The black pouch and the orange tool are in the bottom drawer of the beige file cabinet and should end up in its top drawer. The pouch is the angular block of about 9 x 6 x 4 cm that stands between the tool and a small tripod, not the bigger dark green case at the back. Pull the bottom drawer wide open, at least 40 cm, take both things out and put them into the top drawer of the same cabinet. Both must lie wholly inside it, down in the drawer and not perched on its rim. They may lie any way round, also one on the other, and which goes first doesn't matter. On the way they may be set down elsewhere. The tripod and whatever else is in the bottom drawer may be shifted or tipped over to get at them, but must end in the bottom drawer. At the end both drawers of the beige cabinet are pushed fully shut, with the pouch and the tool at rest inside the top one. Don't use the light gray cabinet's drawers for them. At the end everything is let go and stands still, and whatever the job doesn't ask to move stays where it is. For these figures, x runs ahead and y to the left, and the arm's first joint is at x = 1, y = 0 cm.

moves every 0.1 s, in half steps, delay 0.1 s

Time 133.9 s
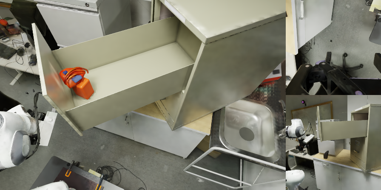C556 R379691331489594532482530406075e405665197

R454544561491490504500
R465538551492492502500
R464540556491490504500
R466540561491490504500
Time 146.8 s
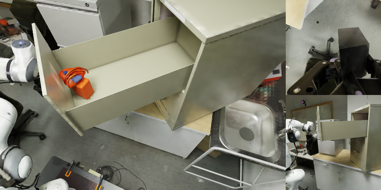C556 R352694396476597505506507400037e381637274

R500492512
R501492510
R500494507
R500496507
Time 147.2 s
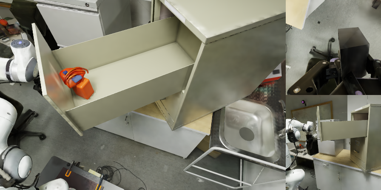C556 R352693397476597507506508401037e381637274

R501498506
R500500504
hold
hold
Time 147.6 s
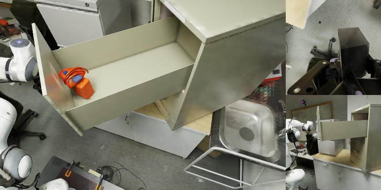C556 R352693398476597507506509401037e380637274

hold
hold
hold
R502500497
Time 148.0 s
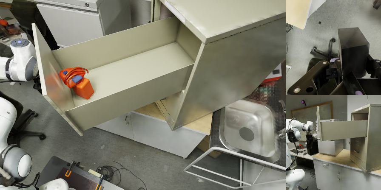C556 R352693398476597507506509401037e381637273

R502500497
R502500497
R502500497
R502500497
R502500497
R503470459503498499490
R500442422506496499490
R506414387510496499490
R506402361513496499490
R514404348515496498490
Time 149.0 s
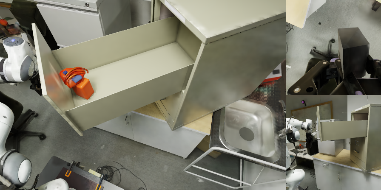C556 R354681387478597510508512401037e385636263

R523412346517498496490
R534424351515500495490
R542430356515502495490
R554436364516504494490
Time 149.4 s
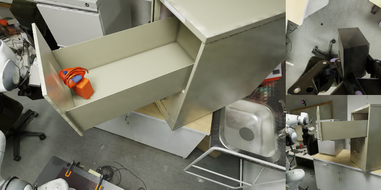C556 R360665367481597517508519402037e393637244

R564440370517506492490
R562450385514508493490
R555460400512508493490
R548468414512508493490
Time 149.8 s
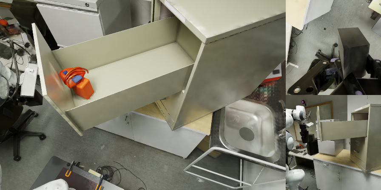C556 R370655350485596525505526403037e398641229

R532484442509506494490
R532484447509506494490
R536482444507506493490
R543474437508508491490
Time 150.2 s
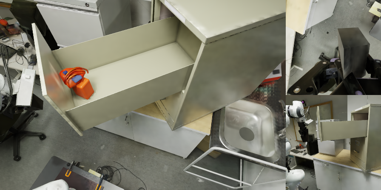C556 R375650343488595528503529404037e400645222

R532480447507508493490
R533474445509508494490
R537470443507508493490
R543466437508510491490
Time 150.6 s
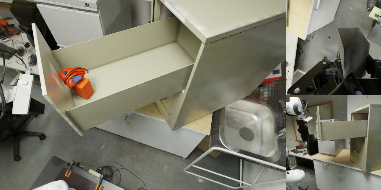C556 R381646334492595532500532405037e401648216

R534472451507508493490
R535468449507510493490
R537466445508510491490
R543460440508512491490
